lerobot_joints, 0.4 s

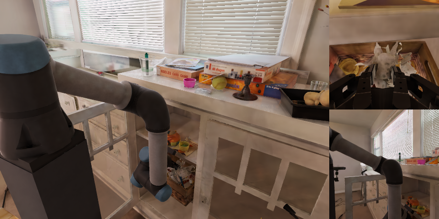R joints -200 28 63 -228 -90 0, 632 -92 -501, 70 -25 -67, -34 -94 0, 29. Camera -224 -439 271, 82 40 -41, 44 -90 0
{"j1.pos": -200.4, "j2.pos": 27.6, "j3.pos": 62.9, "j4.pos": -228.3, "j5.pos": -89.6, "j6.pos": -0.4, "grip.pos": 34}

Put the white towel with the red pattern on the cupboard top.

{"j1.pos": -200.5, "j2.pos": 24.1, "j3.pos": 68.3, "j4.pos": -230.3, "j5.pos": -89.4, "j6.pos": -0.4, "grip.pos": 0}
